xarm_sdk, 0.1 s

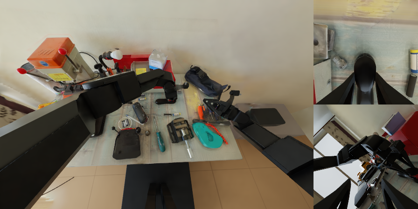R 467 -225 184, 36 90 23, 66 -7 -74, 49. L 579 -81 51, 2 -28 -96, -100 -8 0, 33. Base. Camera 216 25 594, 49 -1 -87, 0 -100 1
right.set_servo_cartesian([466.8, -225.5, 183.7, -72.6, -38.7, -33.1])
right.set_gripper_position(415)
left.set_servo_cartesian([578.8, -81.1, 50.7, 179.8, -16.2, -85.2])
left.set_gripper_position(278)
base.move(0.0, 0.0, 0.0)

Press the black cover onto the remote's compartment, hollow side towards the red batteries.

right.set_servo_cartesian([466.8, -225.5, 183.6, -72.6, -38.6, -33.1])
right.set_gripper_position(423)
left.set_servo_cartesian([578.1, -80.5, 46.3, 179.9, -15.8, -85.9])
left.set_gripper_position(235)
